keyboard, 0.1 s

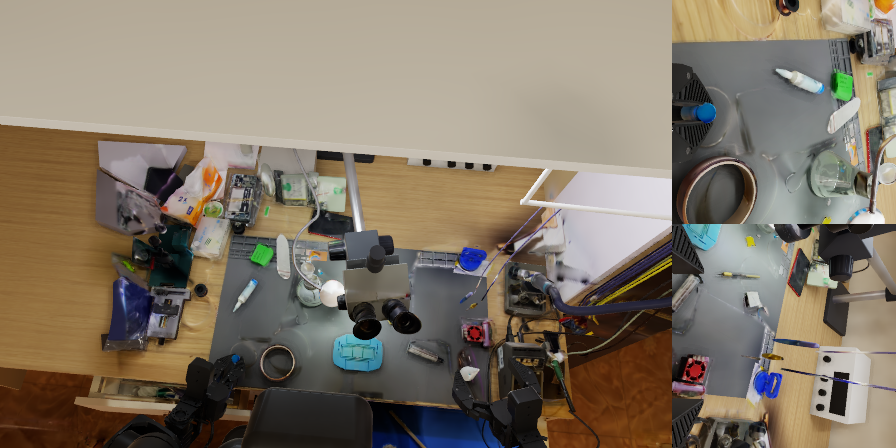R 319 1089 199, -17 56 81, 98 -1 21, 108. L -217 1242 225, 23 73 65, 94 0 -33, 13. Camera 1275, 1 90 43, 100 -2 0

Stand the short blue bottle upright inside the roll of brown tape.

L> d4 r6 s1 l1 x13
